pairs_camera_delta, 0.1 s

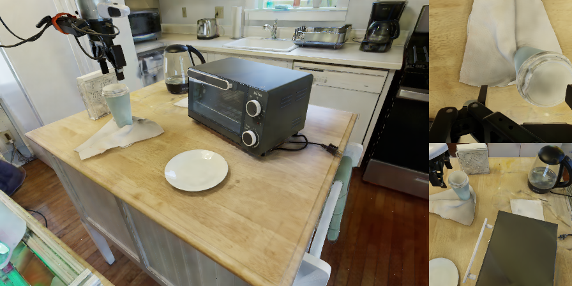R -326 -212 738, 1 81 58, -77 -37 53, 88. Camera 413, -4 -84 -54

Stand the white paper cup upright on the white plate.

position x=-13 y=-13 z=+22 rotation rx=-1.6 ry=+1.5 rz=+0.8 grip=+1
